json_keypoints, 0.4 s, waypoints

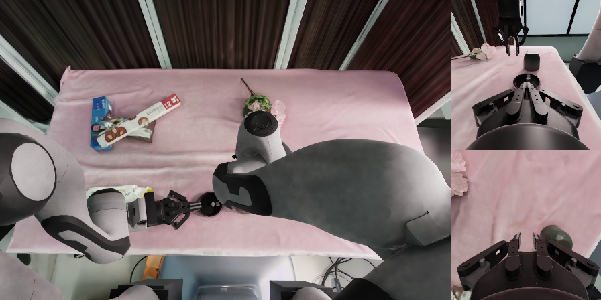R 404 -69 72, 2 4 -100, -96 -27 -3, 28. L 301 98 29, 23 -92 -33, -97 -24 -1, 4. Camera 136 -18 855, 41 2 -91, 1 -100 -2
{"right": {"points": [402.5, -72.9, 192.2, 427.4, -62.0, 72.9, 381.5, -75.0, 71.7]}, "left": {"points": [273.2, 207.8, 68.5, 289.5, 95.1, 28.8, 312.6, 100.9, 29.1]}}

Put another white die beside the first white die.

{"right": {"points": [362.0, 25.0, 183.2, 384.4, 34.7, 63.3, 339.8, 17.8, 63.1]}, "left": {"points": [269.8, 209.9, 63.7, 285.8, 97.5, 23.2, 308.8, 103.3, 23.2]}}
